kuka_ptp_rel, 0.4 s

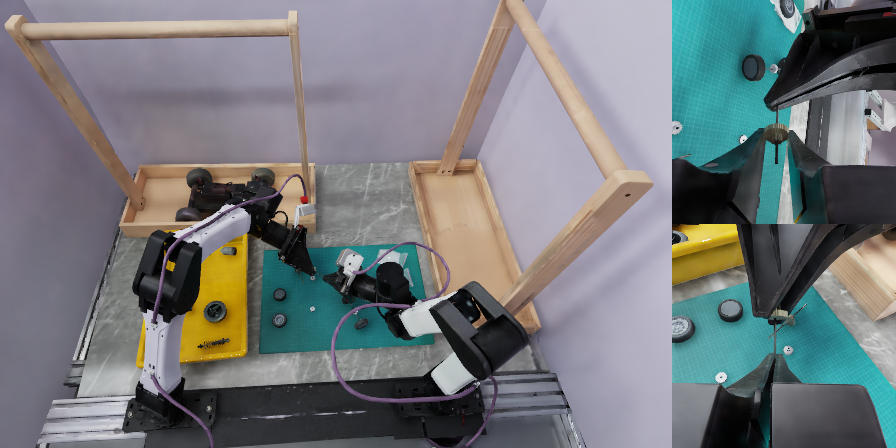R joints 29 89 18 59 -30 -13, 277 -56 99, 48 86 -16, 87 -47 12, 1. L joints -28 124 93 -45 67 14, 300 -14 116, -33 -87 -38, -58 -13 81, 19. Camera -156 -49 972, 57 -3 -82, -5 -100 1

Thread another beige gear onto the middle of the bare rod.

R: PTP_REL {A1 -0.01, A2 -0.07, A3 -0.07, A4 -0.02, A5 -0.02, A6 -0.01}
R: GRIP(0.0)
L: PTP_REL {A1 -1.19, A2 -0.29, A3 -1.80, A4 4.34, A5 -0.36, A6 -3.08}
L: GRIP(12.9)
